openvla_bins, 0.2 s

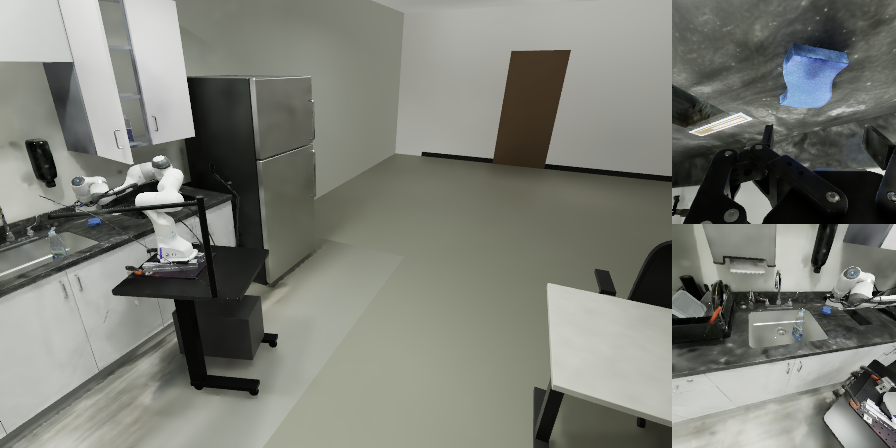R -1608 -87 2418, -32 47 82, -87 19 -45, 88. Camera 972, 0 -92 -39

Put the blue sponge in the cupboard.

126 132 132 128 128 128 255
